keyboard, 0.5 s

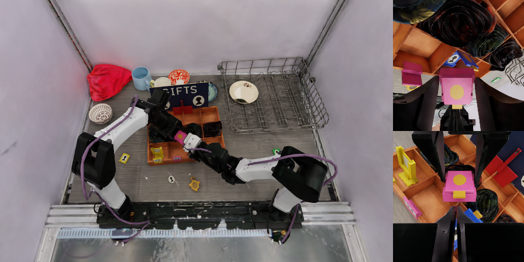R -46 845 422, -71 23 66, 58 -33 74, 0. L -100 854 473, 27 94 20, 59 -33 74, 47. Camera 978, -2 87 50, 100 2 0

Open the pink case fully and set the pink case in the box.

R> a4 f1 w5 L> x46
